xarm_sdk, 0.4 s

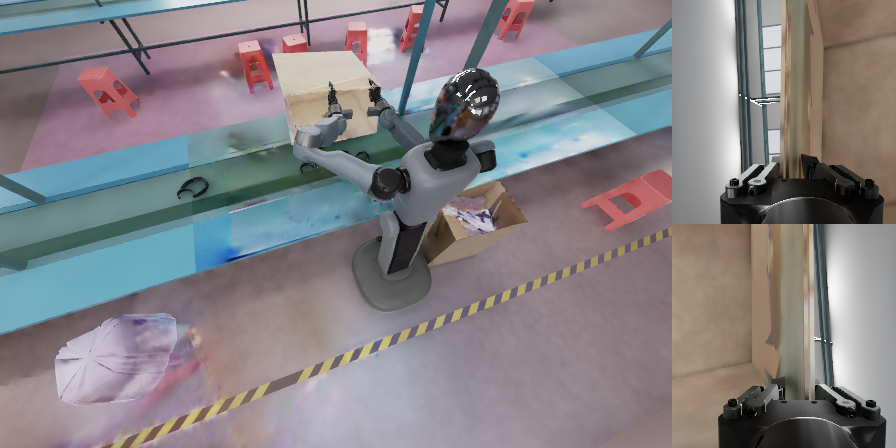R 773 -65 365, 99 -2 13, -13 -9 99, 19. L 790 167 385, 98 -18 12, 13 7 -99, 19. Camera -431 550 1150, 44 -15 -89, -33 -95 0
right.set_servo_cartesian([772.8, -65.2, 365.3, 82.4, -5.6, 89.4])
right.set_gripper_position(157)
left.set_servo_cartesian([789.6, 167.4, 384.9, -83.3, 5.2, -99.7])
left.set_gripper_position(156)

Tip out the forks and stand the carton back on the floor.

right.set_servo_cartesian([791.1, -73.0, 494.8, 96.0, -6.6, 89.9])
right.set_gripper_position(0)
left.set_servo_cartesian([807.0, 158.6, 514.7, -97.0, 3.7, -99.3])
left.set_gripper_position(0)
